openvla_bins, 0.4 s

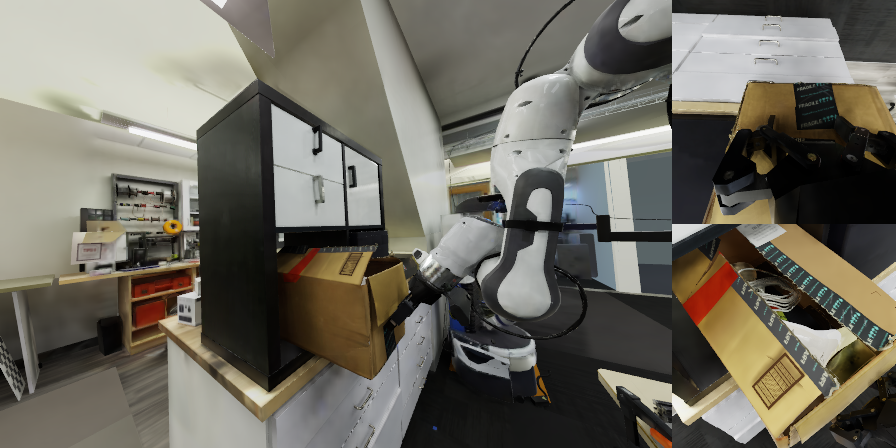R 160 268 546, -47 80 37, -59 3 -81, 88. Camera 373, -5 -100 4

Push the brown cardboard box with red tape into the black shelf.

111 124 131 128 128 129 255
